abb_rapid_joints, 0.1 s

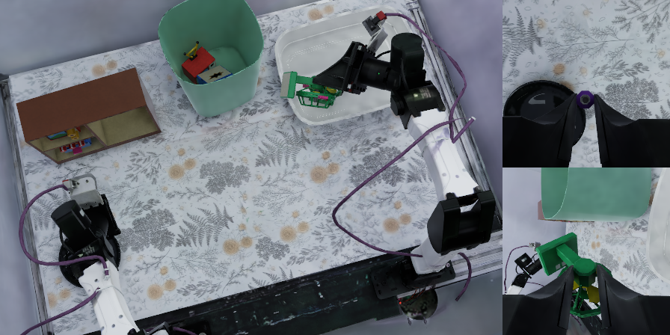R joints -3 100 86 -17 -47 42, 460 -187 275, 62 70 -36, 9 -52 -85, 28. L joints 16 81 50 -24 12 12, 327 372 102, 62 -4 -79, -1 -100 4, 20. Camera 57 88 1387, 22 -6 -97, -27 -96 0
T_ROB_R: MoveAbsJ [-2.8,100.4,86.0,-16.9,-47.2,42.4], vmax, fine, tool0;
T_ROB_R: g_MoveTo 28.2;
T_ROB_L: MoveAbsJ [16.4,80.5,50.4,-23.9,12.3,12.5], vmax, fine, tool0;
T_ROB_L: g_MoveTo 19.6;

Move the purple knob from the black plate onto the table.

T_ROB_R: MoveAbsJ [0.7,101.7,86.1,-29.6,-42.6,44.0], vmax, fine, tool0;
T_ROB_R: g_MoveTo 0.0;
T_ROB_L: MoveAbsJ [7.8,88.7,59.3,-38.5,5.7,3.5], vmax, fine, tool0;
T_ROB_L: g_MoveTo 0.0;
